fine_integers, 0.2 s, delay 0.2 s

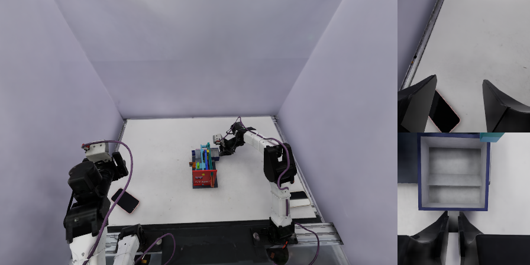R 430 -112 42, 0 70 -71, 100 0 1, 12. L 240 359 323, 91 20 -37, 21 -98 0, 60. Camera -55 41 878, 62 -2 -79, -4 -100 0
42966,-11196,4155,-17624,-17766,-7286,1184,23950,35921,32341,-24934,-2667,-16855,5951

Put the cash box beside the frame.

42835,-8819,4141,-17594,-17620,-7362,0,23958,35921,32357,-24929,-2666,-16863,6013
